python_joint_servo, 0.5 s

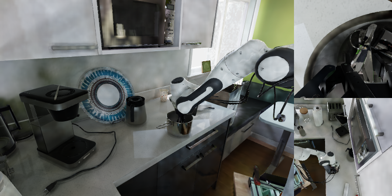R joints -18 13 -13 -120 -22 137 -16, 488 -354 35, -8 -32 -94, -1 95 -32, 41. Camera 323 539 561, 40 -84 -36, -90 -43 0
arm.servo_j([-0.314, 0.227, -0.227, -2.091, -0.388, 2.383, -0.272])
arm.gripper.move(0.041)

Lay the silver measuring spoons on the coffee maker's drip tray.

arm.servo_j([-0.324, 0.214, -0.226, -2.121, -0.383, 2.432, -0.272])
arm.gripper.move(0.042)
